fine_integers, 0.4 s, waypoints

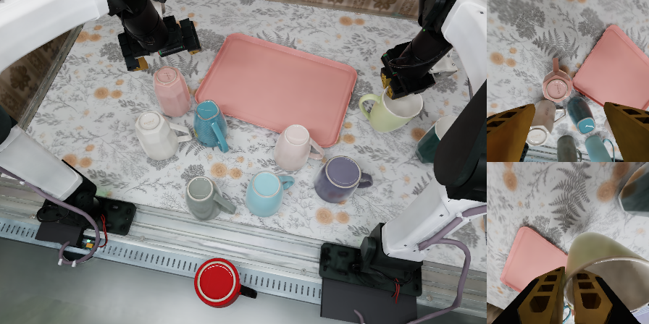R 358 -290 139, 14 4 -99, -86 -49 -14, 6. L 318 183 177, 31 -1 -95, 43 -89 15, 93. Camera -119 -67 701, 40 8 -91, 20 -98 0
35762,-28952,13934,-26211,15326,-1526,604,31783,18331,17711,29428,7019,4682,9252

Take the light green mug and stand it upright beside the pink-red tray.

32986,-29594,9952,-27059,15669,51,0,31746,20130,16652,30933,7503,5144,9300
